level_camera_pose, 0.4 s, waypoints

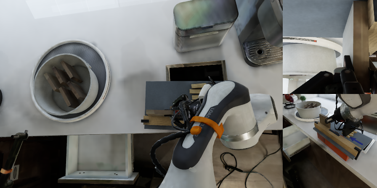R -10 718 56, -81 58 2, -2 0 -100, 17. Camera 881, -16 97 18, 99 16 0
R497679264419558502498500400017

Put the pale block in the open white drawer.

R505662267448585502500502400000
